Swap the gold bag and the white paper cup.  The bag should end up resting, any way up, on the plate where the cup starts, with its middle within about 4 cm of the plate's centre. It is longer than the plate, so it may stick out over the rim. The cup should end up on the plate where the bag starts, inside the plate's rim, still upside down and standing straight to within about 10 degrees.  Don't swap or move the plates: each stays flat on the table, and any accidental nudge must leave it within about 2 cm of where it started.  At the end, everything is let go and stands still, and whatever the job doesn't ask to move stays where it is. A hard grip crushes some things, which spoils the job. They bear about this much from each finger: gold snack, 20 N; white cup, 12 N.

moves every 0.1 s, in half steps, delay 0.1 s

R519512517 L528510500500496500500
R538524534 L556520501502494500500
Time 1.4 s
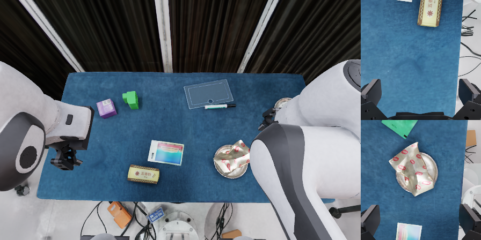C568 R557640286498600500500500400085e557556167 L432643285500600499499499400085e431556168

R555536551 L582530501502490500500
R568546560 L596540502504488500500
R574550566 L600548500504488500500
R574550568 L598550500502486500500
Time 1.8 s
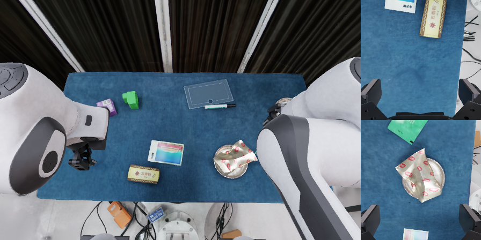C568 R562644291497600502499502400085e557554173 L442645286500600501503501400085e431556169

R572548568 L596550500502486498500
R572546568 L594550502502486498500
R572546568 L594550502502486498500
R572546566 L596550502502486500500
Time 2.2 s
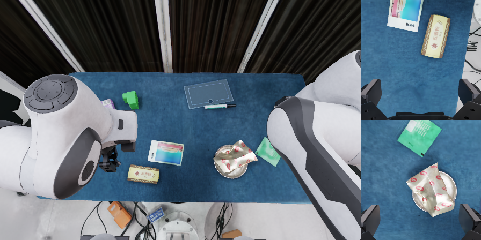C568 R572650300497600501499501400085e558550186 L456650286500600503508503400085e432555172

R574548566 L596550500502486500500
R574548566 L598550500502486500500
R574548568498496496500 L598550502502486498500
R572548568 L598548504502486498500
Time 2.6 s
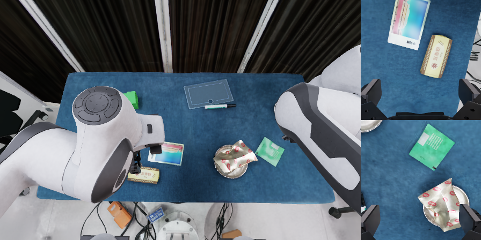C568 R581656308497600501499501400085e560548199 L469655286498600505514505401085e434553176

R572548568 L598546504500486498500
R572550568 L603544506500486498500
R570550568 L605542506500486498500
R570550570 L607544508500486496500
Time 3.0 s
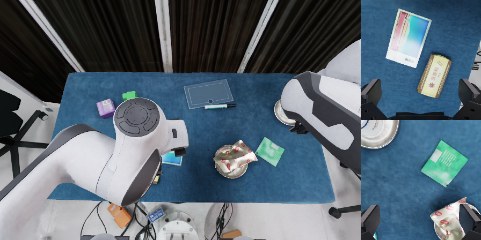C568 R591662316499600501499501400085e562549212 L482660286498600507519507402085e437551183

R568550570 L607544506498486496500
R568550572 L605546508498486496500
R568552572 L605546508498486498500
R568552572 L603546510500486500500
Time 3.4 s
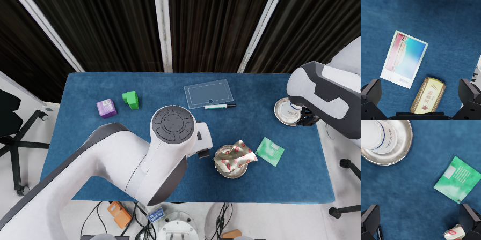C568 R600668325499600500500500400085e564551225 L497665285498600508525508404085e440550191

R564550568 L601546512500486500500
R560548565 L601546514500486500500
R556544559 L599548516500486500500
R551540555 L601548516500486498500
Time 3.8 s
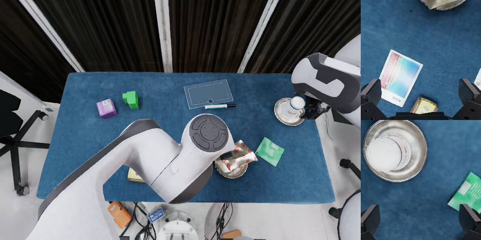C568 R609674333499600500500500400085e566556236 L510670285497599510531511405085e444549203

R547536551 L603550514498486498500
R543532548 L605550512498486498500
R539530544 L607550512498486496500
R534528540 L609550510498486496500
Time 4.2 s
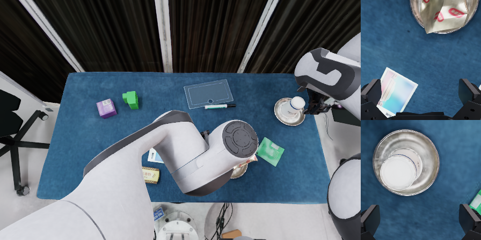C568 R615679339499600500500500400085e569560244 L523675286495599513536514408085e447550217

R530526534500498500500 L611550506496486496500
R526522531 L610552504496486498500
R517518521 L578542503496488500500
R513514517 L568540506496490502500
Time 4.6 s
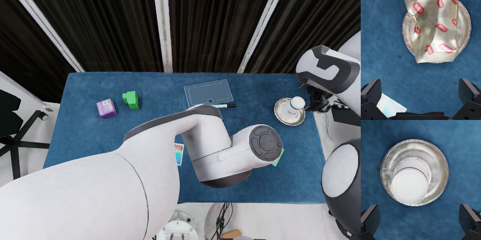C568 R620682343500600500499500400085e570563249 L538680286497599513541514410085e451555231

R511512513 L559538509496490504500
R509510512 L557534509498490504500
R507508510 L543528508498492504500
R504508506 L538526506498494506500
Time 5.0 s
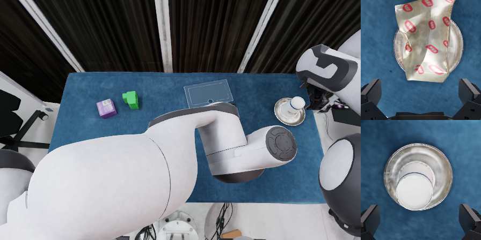C568 R621682345501600500500500400085e571565251 L546683287497599513545513412085e456559239

R502508504 L532524506498494506500
R500506504 L531524508500494506500
R500506504 L528522506500494504500
R502506504 L524522507500496504500
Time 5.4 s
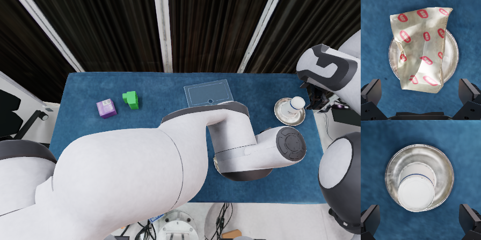C568 R621683345501600500500500400085e571565251 L551685287496599512547513413085e459562242

R500504502 L520522505500496504500
R500502500 L520520507500496506500
L520520505500496506500
L516518505500496506500
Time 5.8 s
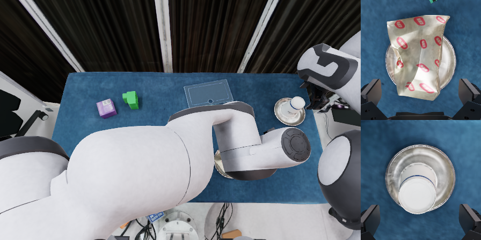C568 R622684345500600500500500400085e572566252 L554686287496599512548513413085e461564244

L510516505
L504516506
L502514506
L500514506
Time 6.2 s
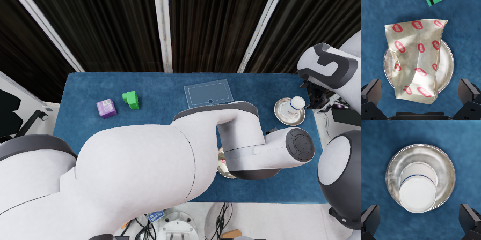C568 R622684346499600500501500400085e572566252 L556686287495599512548513414085e462565245

L500512504
L502510502
L502508502
L502504502
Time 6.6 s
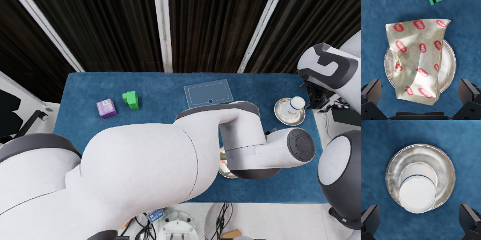C568 R622684346499600500501500400085e572566252 L556688287493599513549514414085e463566245

hold
hold
hold
hold
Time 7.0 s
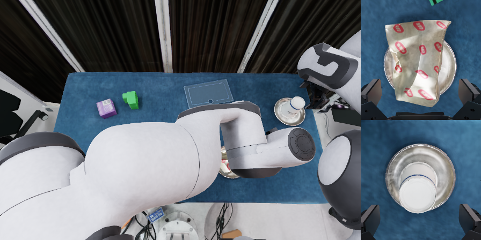C568 R622684346499600500501500400085e572566252 L556688288493599512549514414085e463567246

hold
R500526502500500500489 L496514502
R502552506500500500489 L496532504
R502574506500500500492 L494548506
R504588508 L498558506
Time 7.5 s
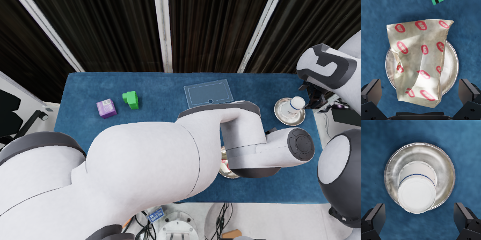C568 R621686345499600499500499400074e572567253 L555690288492599513549515414085e464567247

R507588510 L502564506
R509578510 L506566508
R509554512 L510548505500500494500
R509532512 L512544505500500494500
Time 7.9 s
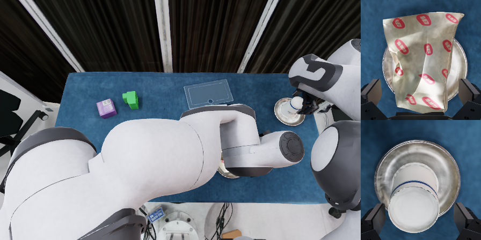C568 R621697345498600498500498400074e573571257 L553698289490599513549516414085e466570250

R509514514 L512536507500500492500
R507504514 L512532507500500492500
R507502514 L512526505500500492500
R507504514 L510524505500500494500
